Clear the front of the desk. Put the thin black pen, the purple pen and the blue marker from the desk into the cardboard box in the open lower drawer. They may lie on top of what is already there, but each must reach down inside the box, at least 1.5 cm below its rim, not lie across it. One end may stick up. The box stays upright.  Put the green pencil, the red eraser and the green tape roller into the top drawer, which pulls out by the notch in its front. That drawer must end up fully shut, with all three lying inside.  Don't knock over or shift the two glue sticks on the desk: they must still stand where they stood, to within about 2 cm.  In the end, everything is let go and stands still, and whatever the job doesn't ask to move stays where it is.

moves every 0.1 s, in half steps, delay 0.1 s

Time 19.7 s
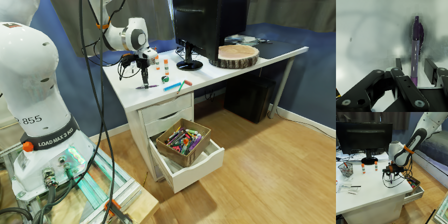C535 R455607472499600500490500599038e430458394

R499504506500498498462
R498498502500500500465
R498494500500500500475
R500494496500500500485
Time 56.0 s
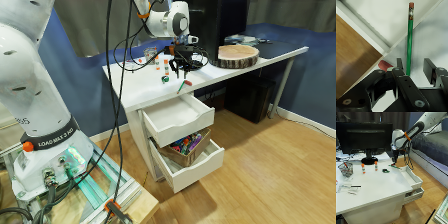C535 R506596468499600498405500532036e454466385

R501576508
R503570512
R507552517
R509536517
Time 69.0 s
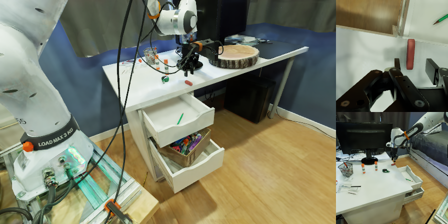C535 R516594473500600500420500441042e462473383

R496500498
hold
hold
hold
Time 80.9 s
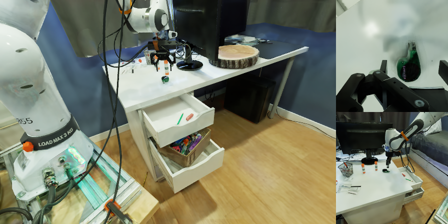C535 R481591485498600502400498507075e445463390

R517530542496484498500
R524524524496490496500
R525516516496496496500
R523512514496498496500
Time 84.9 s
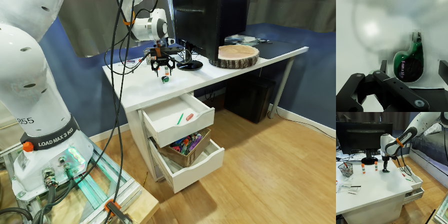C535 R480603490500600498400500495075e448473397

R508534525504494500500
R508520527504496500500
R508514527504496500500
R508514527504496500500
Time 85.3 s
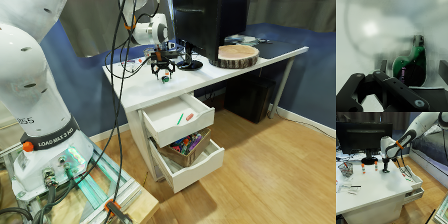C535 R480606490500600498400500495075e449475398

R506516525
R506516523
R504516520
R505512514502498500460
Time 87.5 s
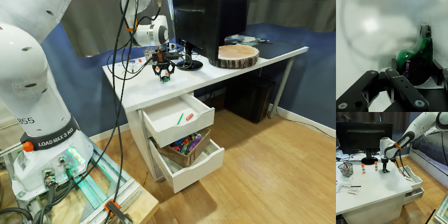C535 R481608493500600500400500493050e450478399

hold
hold
hold
hold
hold
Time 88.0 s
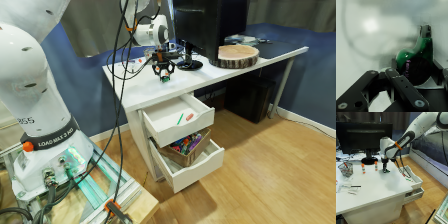C535 R481608493500600500400500493050e450477399

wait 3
R498484498
R497468492
R496446450500504500490
R496430407500506502490
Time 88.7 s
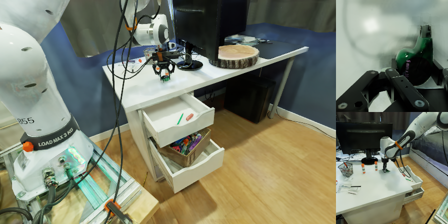C535 R482606492500600500400500493050e450476398

R494434359498508502490
R491442329498510502490
R486460310500508502490
R480472306500506502490
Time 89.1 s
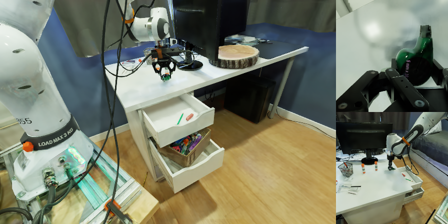C535 R483599476501600500400501497050e448464388

R478482305500506502490
R478484309502506502490
R479506322502506502490
R482526330502508502490
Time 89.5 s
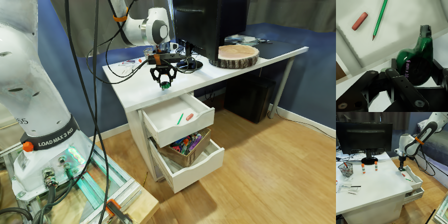C535 R483599448500600499400500500050e444452375

R485572364502508500490
R491608397502508500490
R495642443
R498668482
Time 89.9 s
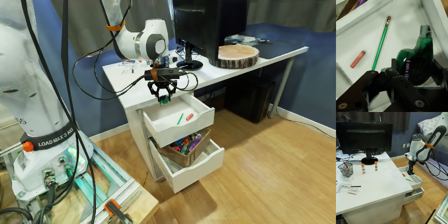C535 R481608425500600500400500504050e445451371

R499676508
R506674521
R514642525
R520610524
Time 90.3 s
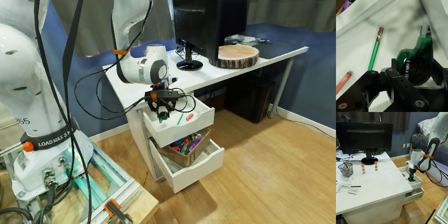C535 R478629422499600500400499505050e454463381

R524574522
R525548518
R523530516
R519520514
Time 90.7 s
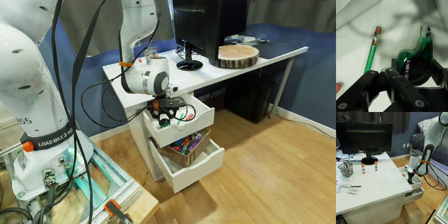C535 R478640423498600500400498505050e458473388

R517516513498500496514
R515514511498500498514
R513516511498500498514
R511514509498500498508
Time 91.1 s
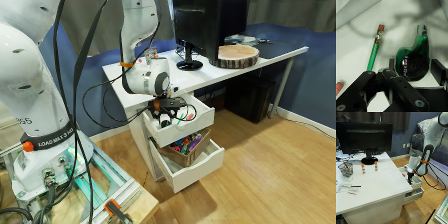C535 R479640424499600500400499505060e458474389

R508514505
R504508502
hold
hold
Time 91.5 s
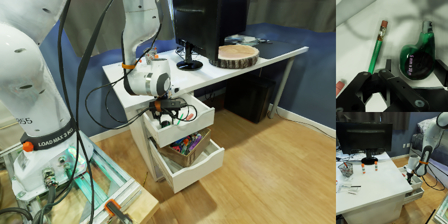C535 R481642425500600500400500505064e458476390

R500496496
R498496496
R498496496
R498496496
R498496496
R498496498
R498496498
R498496498
R498496498
R498496500
R498496500
R498496498
R498496500
R498496500
R498496498
R498496498
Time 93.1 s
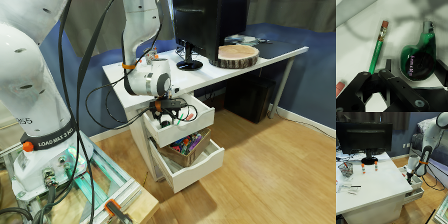C535 R481642425500600499400500505064e458476390

hold
hold
hold
hold
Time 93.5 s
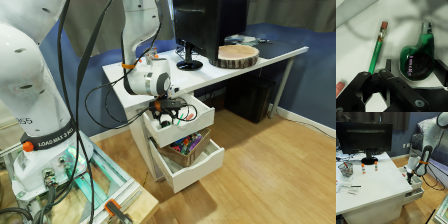C535 R481642424500600499400500505064e457475390

hold
R500484502
R500468502
R500422500
R500380500
R509356489507524509500
R516346477511546515500
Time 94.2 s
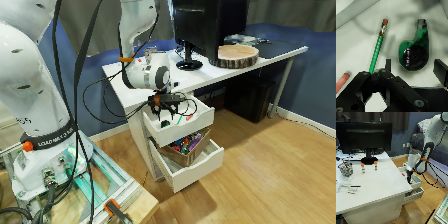C535 R481633425500600499400500507064e456468384

R536368451516566523460
R554396432518576526460
R576438412520580528460
R591470403522582528460
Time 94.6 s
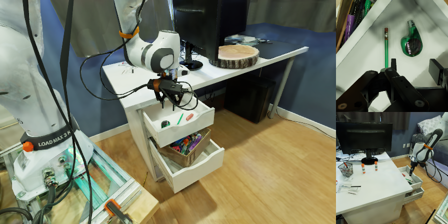C535 R487613419490599508409488539046e455455364

R601496402522584528460
R606510407524586528468
R600544430531576531478
R594572452539566533488
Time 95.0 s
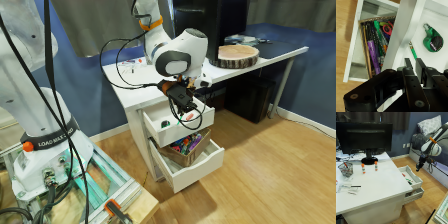C535 R501610400484596521437474573008e459455347

R570616484549544534500
R551650508557526535500
R528646545558514529500
R516630570554510523500
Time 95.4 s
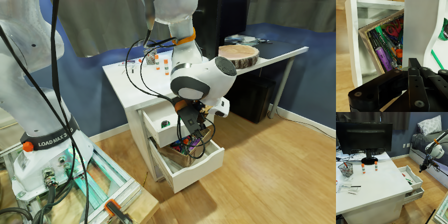C535 R507622391474588541459452577000e470468330

R511590583543508516500
R511552581531508509500
R512524573524506504500
R511508561518506504500
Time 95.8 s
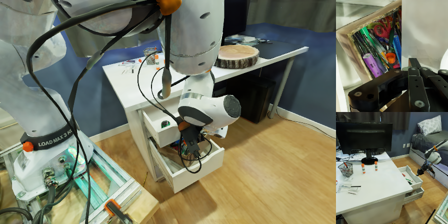C535 R505635399468576556466435568000e479488320

R508504553516504503500
R504506547514504503500
R488508571518506506500
R474508598521506508500
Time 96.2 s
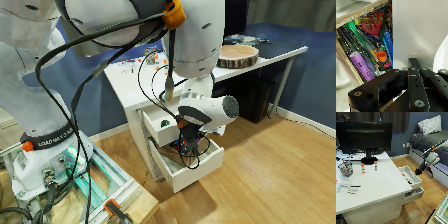C535 R504635404466573559467432565000e480491320

R459510627527506508500
R449510646529506511500
R445514654529506511500
R445516656529506511500
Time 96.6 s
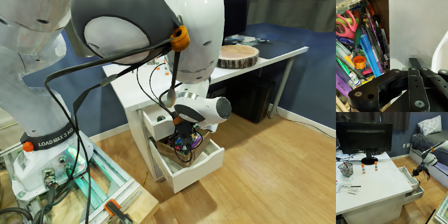C535 R497634417463566565470425559000e482496321

R449518648527506510500
R454518641525508508500
R463518623520508506500
R471518610512510503500
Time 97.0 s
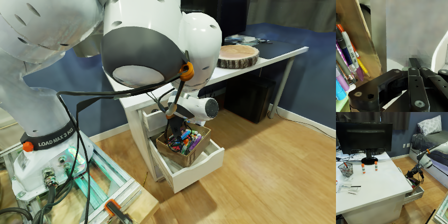C535 R488634435459556571474417550000e485506324

R480518593508510501500
R487518581504510498500
R497518564504508498500
R502518552502508498500
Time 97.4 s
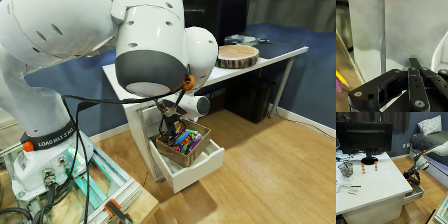C535 R482634446458554573475416547000e486511328

R506518543502510500500
R507518541502510500500
R505518541502510500500
R504518543502510500500
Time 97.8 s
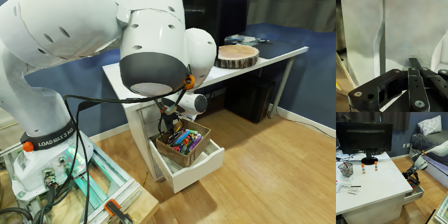C535 R481634450458553573474415547000e486512330

R502518544502510500500
R502518544500510500500
R498518550502510500500
R493518554502508500500
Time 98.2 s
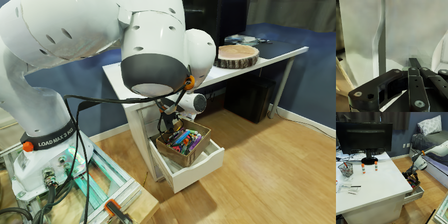C535 R481634451459554574474416547000e487513331

R493516554502508502500
R492516551502508502500
R492516551502508502500
R492514551504506502500
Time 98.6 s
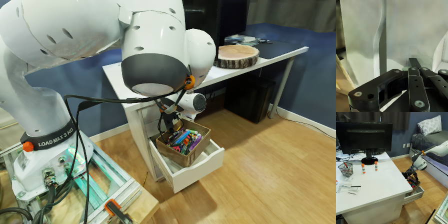C535 R481634451460554574474416548000e487513331

R490514551504506502500
R490514551504506502500
R490514551504506502500
R490514551504506502500
R501500516504506502500
R514486479504506502500
R532466449504506502540
R549448418502506502540
R561442401502506500540
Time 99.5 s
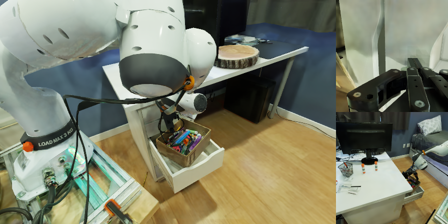C535 R483632449460553575475415547008e486511328

R561440397500504500540
R543452419498502500540
R527466442498500500540
R511484471496500498540
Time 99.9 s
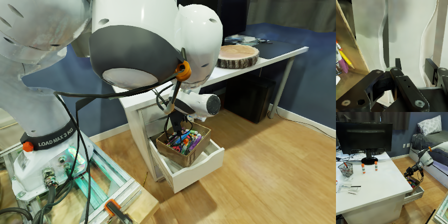C535 R492623435461552576477414546044e483502318

R503496488498500498537
R500504498498502500527
R502506498498502500518
R506506499498502500509
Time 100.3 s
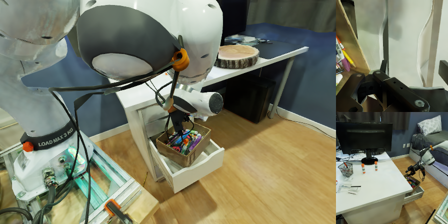C535 R492621433460552575476415546080e482499317

R508506499
R508506499
R508506499
R508508499
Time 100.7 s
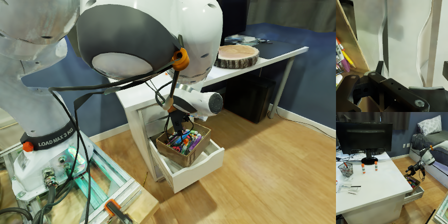C535 R492621433461552576477415547085e482498317

R506508499
R506506499
R504504500
hold
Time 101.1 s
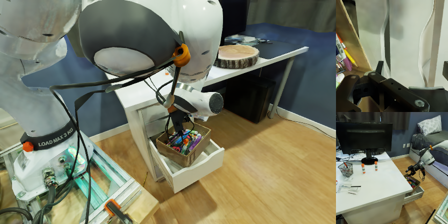C535 R493622433461553575476415548085e482498318

hold
hold
hold
hold
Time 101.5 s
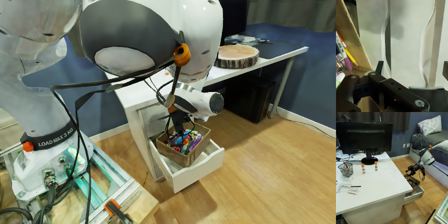C535 R493622433461553575476415548085e482498319

hold
hold
hold
hold
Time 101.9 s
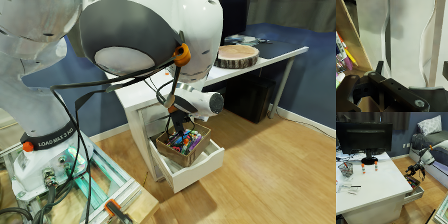C535 R493622433461553575476415548085e482498319

hold
hold
hold
hold
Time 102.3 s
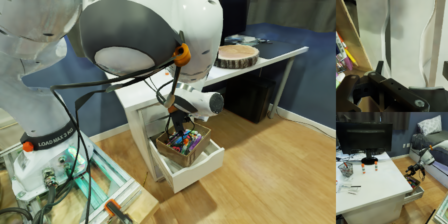C535 R493622433461553575476415548085e482498319

done
